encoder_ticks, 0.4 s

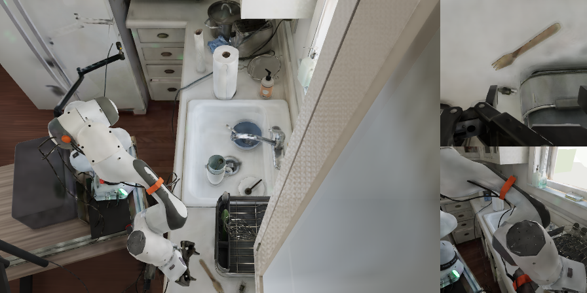R joints -72 3 3 -127 35 144 -72, 260 -551 145, 42 -17 -89, 38 92 0, 84. Camera 282 -795 1399, 15 49 -86, 96 -29 0
1224,2082,2082,606,2447,3687,1230,84

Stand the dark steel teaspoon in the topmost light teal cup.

done
